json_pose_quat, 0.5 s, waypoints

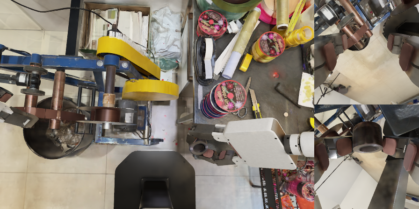R 328 -120 100, -5 63 -78, -65 -61 -45, 38. L 440 426 160, -8 -3 -100, -67 -74 8, 102. Camera 364 19 838, 13 -2 -99, 0 -100 2
{"right": {"position": [0.328, -0.120, 0.100], "rotation": [0.304, -0.887, 0.319, 0.137], "gripper": 0.038}, "left": {"position": [0.440, 0.426, 0.160], "rotation": [0.029, 0.931, -0.361, -0.033], "gripper": 0.102}}

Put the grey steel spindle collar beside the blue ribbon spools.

{"right": {"position": [0.333, -0.220, 0.096], "rotation": [0.205, -0.782, 0.556, 0.196], "gripper": 0.034}, "left": {"position": [0.441, 0.423, 0.160]}}
